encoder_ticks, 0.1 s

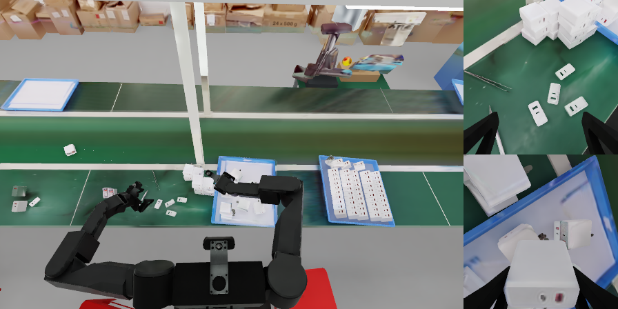R joints -77 15 104 -87 -59 -27 67, 520 -19 152, 47 -4 -88, 73 -54 41, 55. L joints 29 -69 -42 83 63 -36 -24, 444 373 169, 54 -55 -64, -71 -71 1, 82. Camera -116 -16 1338, 57 -3 -82, -2 -100 2
1167,2224,3237,1054,1374,1739,2808,55,2379,1265,1568,2996,2769,1634,1771,82

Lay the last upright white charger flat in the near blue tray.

1195,2271,3190,1062,1355,1701,2759,52,2379,1265,1568,2996,2769,1634,1771,83
